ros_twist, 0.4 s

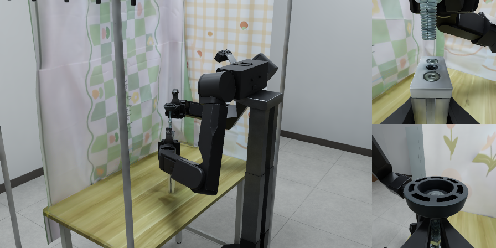R 305 117 400, -34 94 0, 94 34 0, 11. L 304 114 267, 53 -85 0, -85 -53 0, 30. Camera -742 1464 979, 54 -77 -34, -82 -58 0

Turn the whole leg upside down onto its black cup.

right_twist: {linear: {x: -0.024, y: 0.063, z: 0.018}, angular: {x: 0.01, y: 0.00, z: 0.10}}
right_gripper: {position: 0.000}
left_twist: {linear: {x: -0.031, y: 0.061, z: 0.031}, angular: {x: 0.00, y: 0.01, z: 0.01}}
left_gripper: {position: 0.000}
